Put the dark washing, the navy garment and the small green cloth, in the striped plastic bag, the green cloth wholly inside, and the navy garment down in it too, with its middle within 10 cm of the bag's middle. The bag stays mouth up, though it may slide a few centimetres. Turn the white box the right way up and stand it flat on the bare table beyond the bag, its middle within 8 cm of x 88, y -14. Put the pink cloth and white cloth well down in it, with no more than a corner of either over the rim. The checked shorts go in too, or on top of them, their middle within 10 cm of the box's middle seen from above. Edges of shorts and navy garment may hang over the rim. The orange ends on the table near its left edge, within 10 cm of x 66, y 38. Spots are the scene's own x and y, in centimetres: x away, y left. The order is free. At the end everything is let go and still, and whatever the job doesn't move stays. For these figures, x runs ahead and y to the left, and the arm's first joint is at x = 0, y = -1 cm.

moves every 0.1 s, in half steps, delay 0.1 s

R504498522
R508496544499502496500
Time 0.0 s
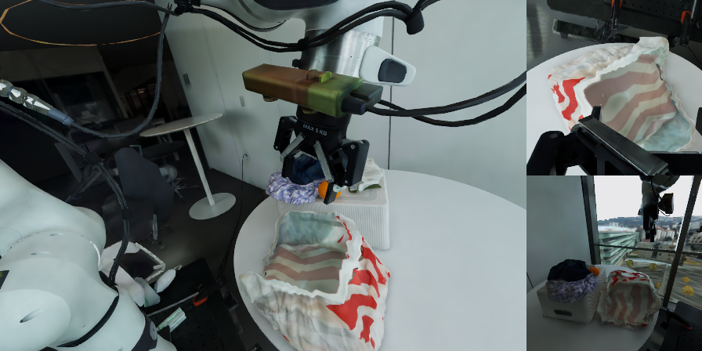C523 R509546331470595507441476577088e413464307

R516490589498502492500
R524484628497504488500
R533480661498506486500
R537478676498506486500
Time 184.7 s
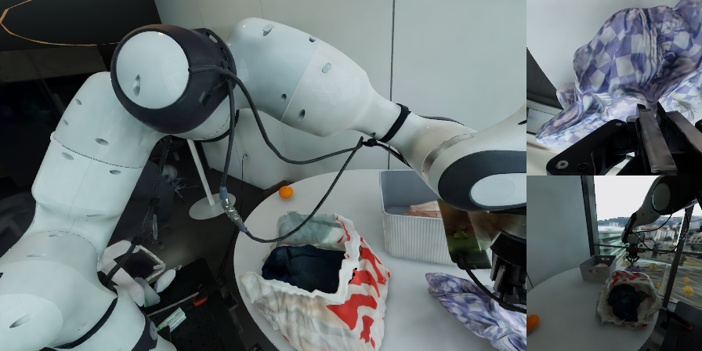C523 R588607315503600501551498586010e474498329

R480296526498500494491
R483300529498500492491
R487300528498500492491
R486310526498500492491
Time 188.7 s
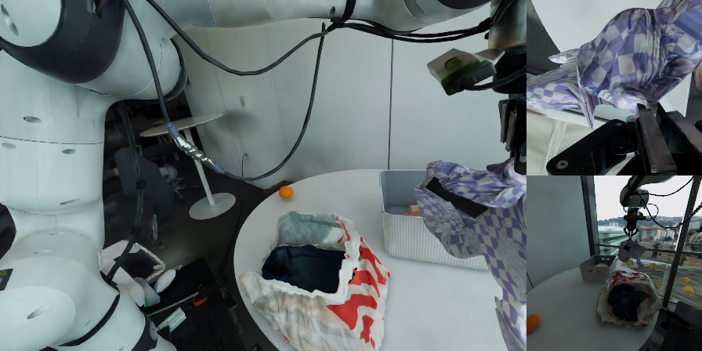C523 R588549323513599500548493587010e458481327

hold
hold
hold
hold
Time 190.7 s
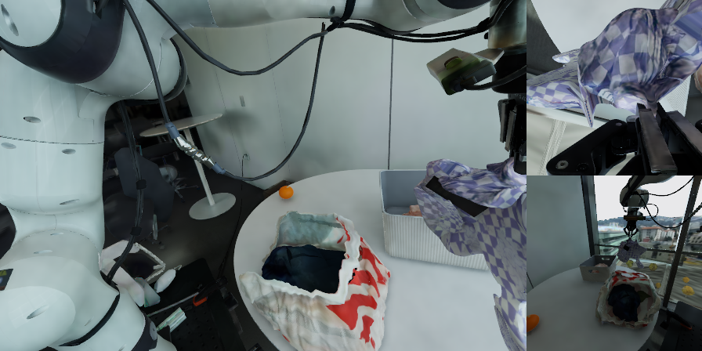C523 R588548324513599500548493588009e458481327

R525388562501500496491
R538380593502500491491
R550388617503502487491
R561424641503500481491
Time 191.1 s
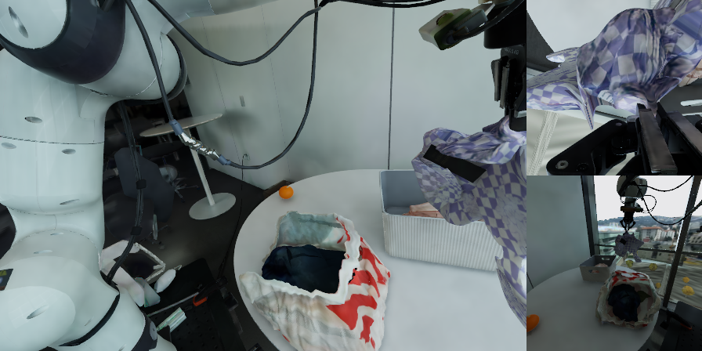C523 R591532333519598503545489589009e459482328

R569458657502500477491
R573488669503498472491
R578500676505498465491
R578512676505496464491
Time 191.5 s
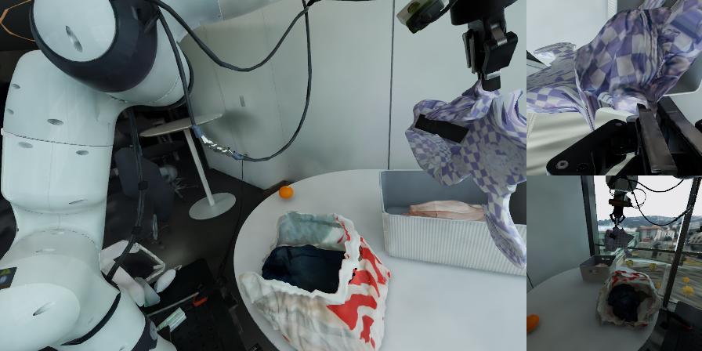C523 R599523355532595506541481589009e461485333

R573516671505496464491
R558550640500498475491
R546580608496502485491
R529606563492504494491
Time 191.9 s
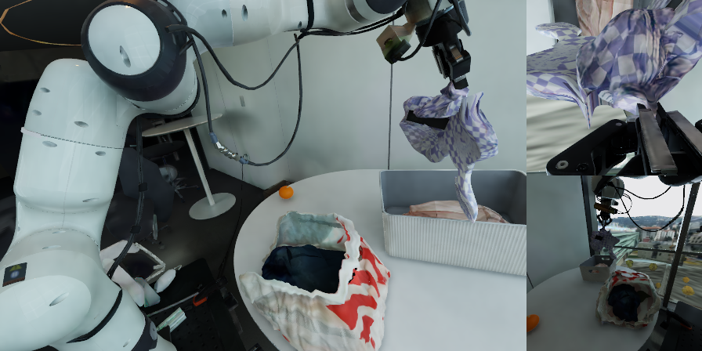C523 R607526380547588510533472590010e462489341

R521620532490506501491
R509626512489506507491
R503624503488506509491
R499622502488506509491
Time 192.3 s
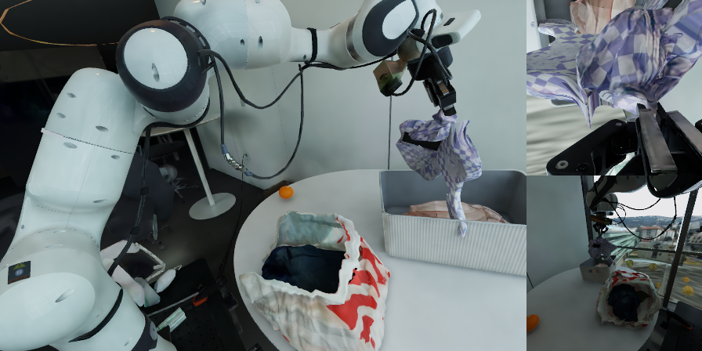C523 R609543386546589506533476591010e465495345

R495624505488506509491
R494626508488506509491
R496626509488506509491
R496626509488508509491
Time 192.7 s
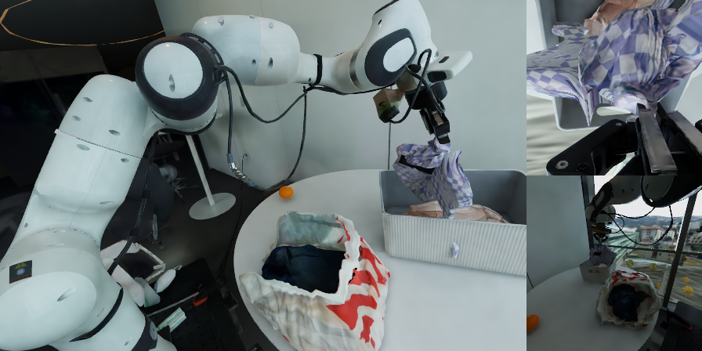C523 R608561386540591501535483592010e467499348

R498626507488508509491
R502626506488506508491
R505628503488506508491
R515614500491506505491
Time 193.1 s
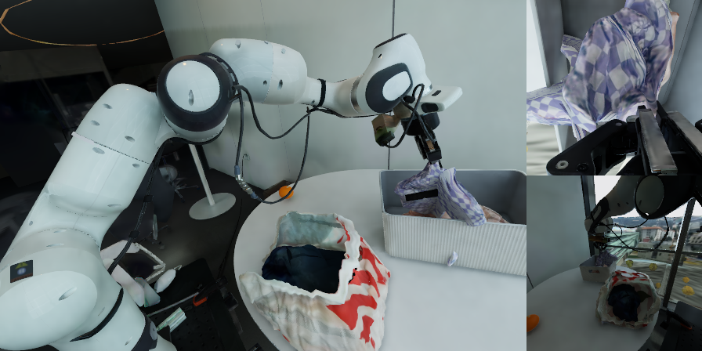C523 R606579387535594496537490592010e469505351

R526600497492506502491
R536584494496504499491
R544576492
R547574491
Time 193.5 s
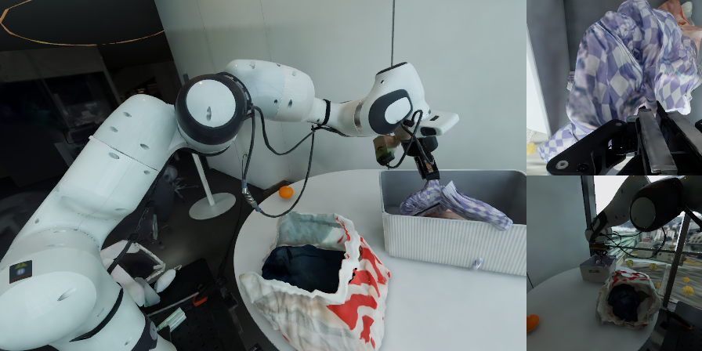C523 R607592386533594492538494592010e473512353

R548574493
R545570496
R540568502
R531552506
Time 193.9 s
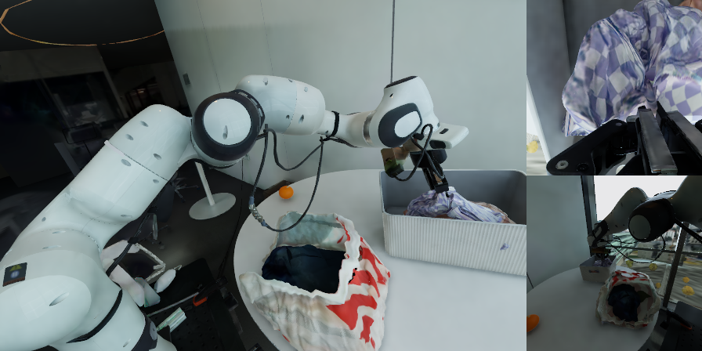C523 R611600383533594491539495592009e477520352

R522538511
R516524514502502499540
R512516515504502499540
R508514514504504501540
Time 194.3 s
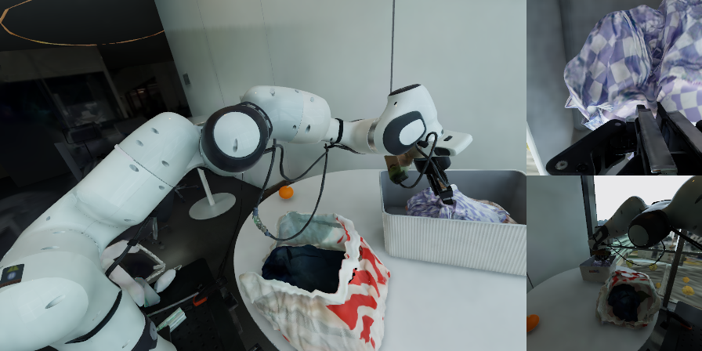C523 R614604382534594491538495592016e479525351

R505518511502504501540
R504516507502502501540
R502512508502502501540
R500502506501502502538
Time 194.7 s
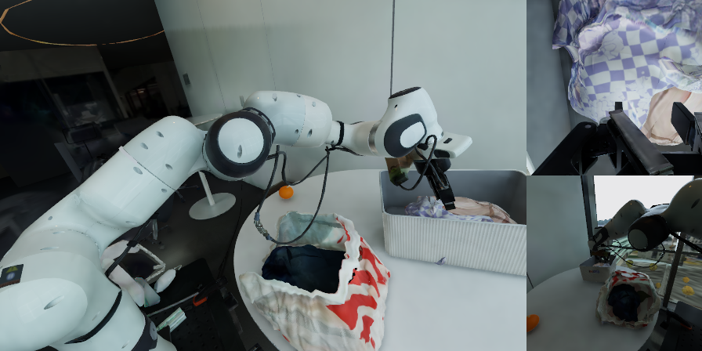C523 R615606383534594491539494592055e480527351

R499496502501500502528
R498492501501500502518
R498494499500500500509
R497498497
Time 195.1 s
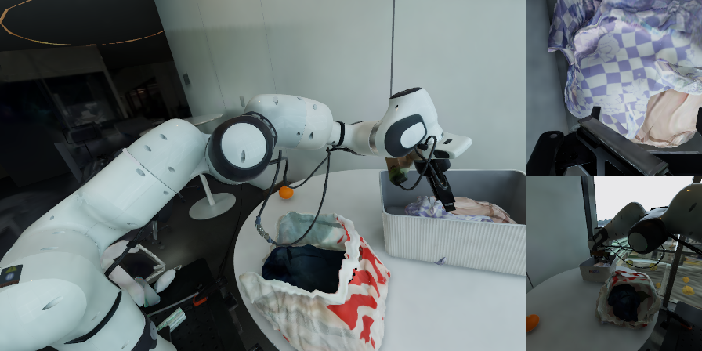C523 R615606384533594492540494591088e480529350

R497500497
R497500497
R497500497
R497500497
R497500497
R497500497
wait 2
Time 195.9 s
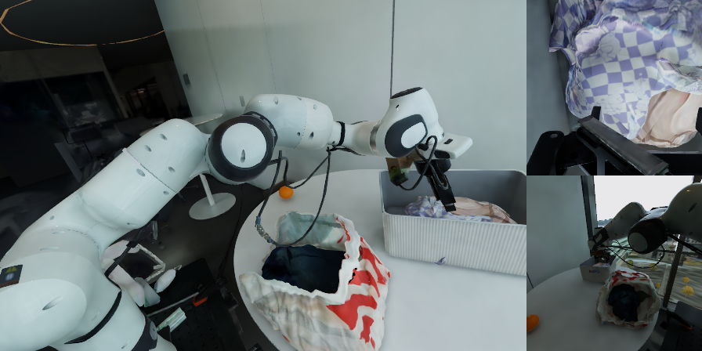C523 R615606384533594492540494591088e480529350

R498496501
R499496502
R499496502
hold
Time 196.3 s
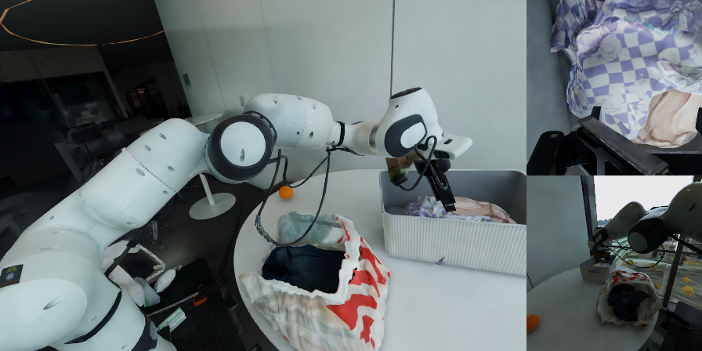C523 R615606384533594491540494591088e480529351

hold
hold
hold
hold
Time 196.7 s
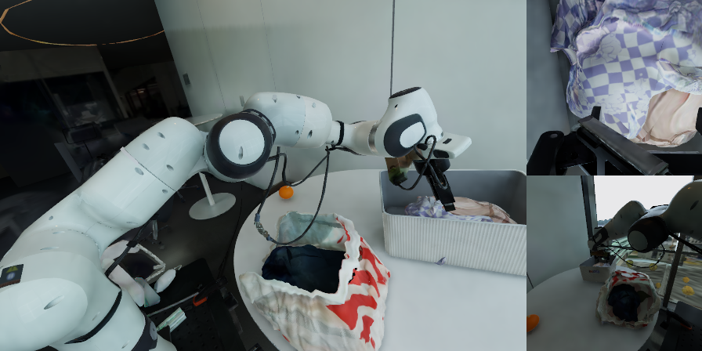C523 R615606384533594492540494591088e480528351

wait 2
R500482500
R500464500
R496426493502500499500
R488396487504498499500
R477372477508498498500
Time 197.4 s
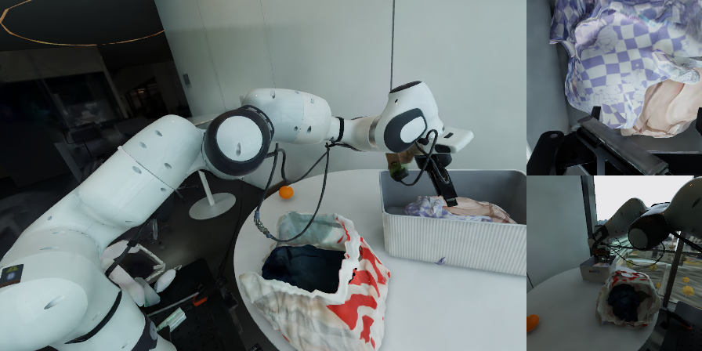C523 R616600384535593492539493592088e479524350

R465358470512498499500
R458352466516498498500
R453354465518498497500
R454370467516498498500
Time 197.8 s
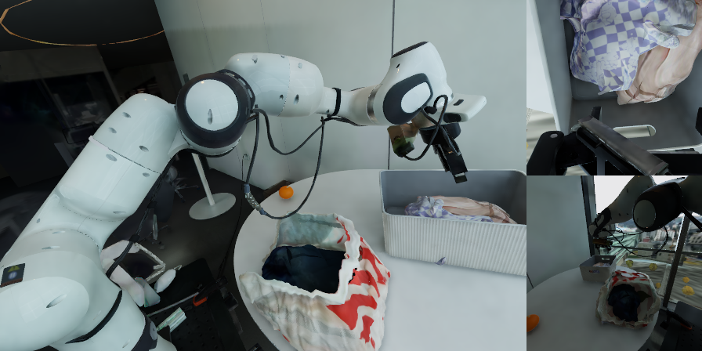C523 R614579380539592498538486591088e474510348

R455386473514496498500
R462418481510496499500
R471446491508498500500
R481474499
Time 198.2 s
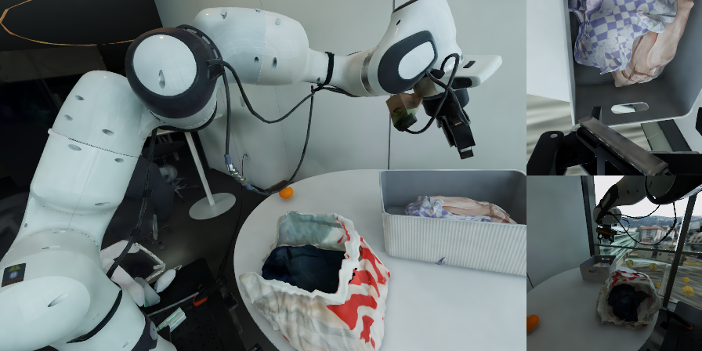C523 R610560375540591504537480591088e467496344

R489492505
R495502505
R500502506
R502500506
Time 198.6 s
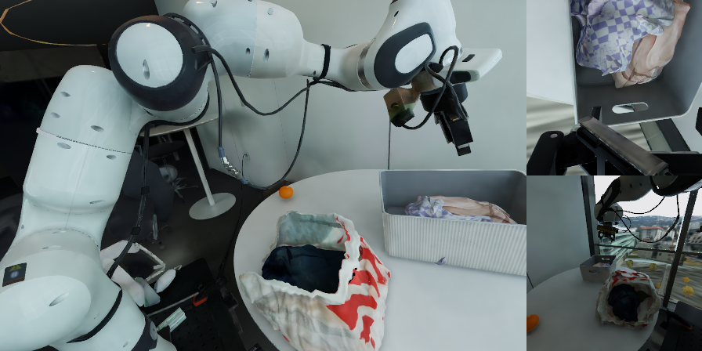C523 R608559374540592505537479591088e465493343

R503496505
R503496505
R503496503
R503496503
R503498503
R503498503
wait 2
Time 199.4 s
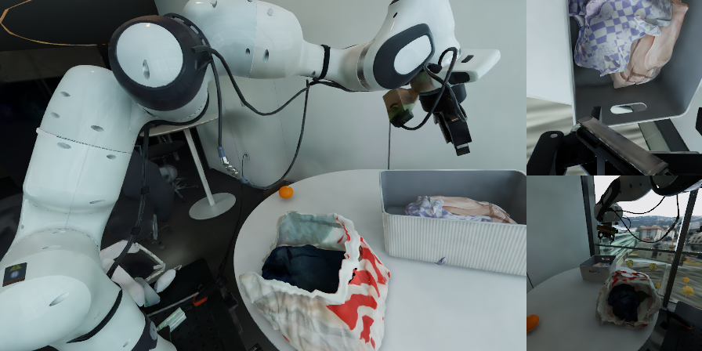C523 R608559375540592506537478591088e465493343

hold
hold
hold
hold
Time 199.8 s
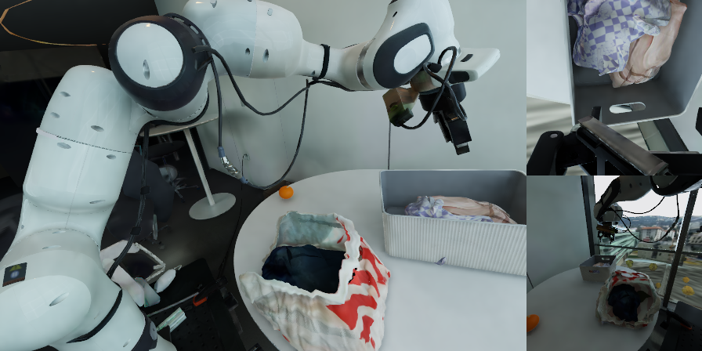C523 R608558375540591506536478591088e465493343

hold
hold
hold
hold
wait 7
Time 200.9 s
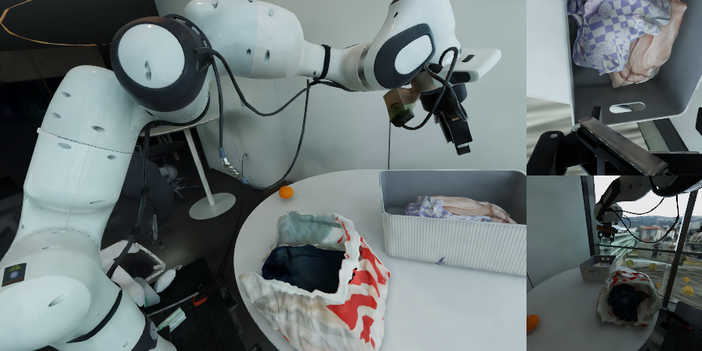C523 R608558375540591506536478591088e465493343

hold
hold
hold
hold
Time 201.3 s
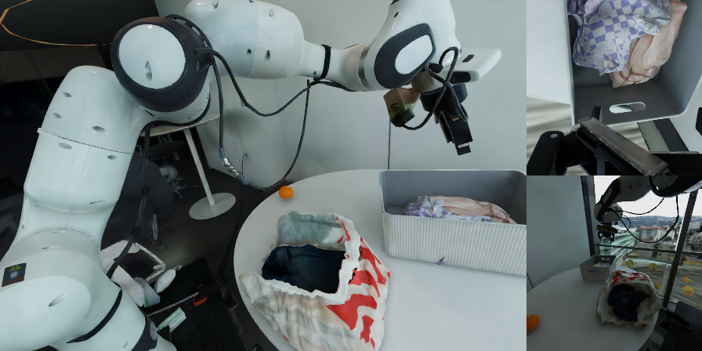C523 R608558375540591506536478591088e465493343

hold
hold
hold
hold
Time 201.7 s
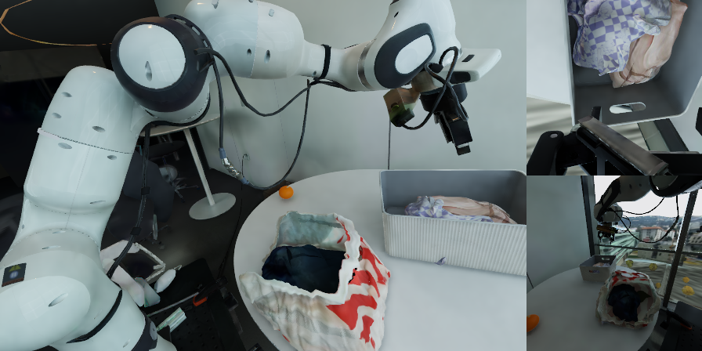C523 R608558375540591506536478591088e465493343

done
